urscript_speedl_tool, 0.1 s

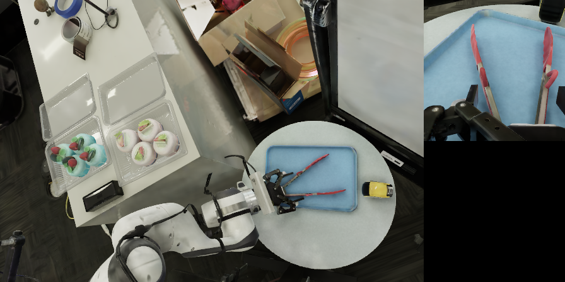R -117 1075 47, 81 51 30, 34 1 -94, 88. Camera 717, -37 91 19, 93 38 0

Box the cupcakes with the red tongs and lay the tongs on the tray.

speedl(in_tool([0.059, 0.000, -0.117, -0.04, -0.08, -0.02]), a=5)
rq_move(0)
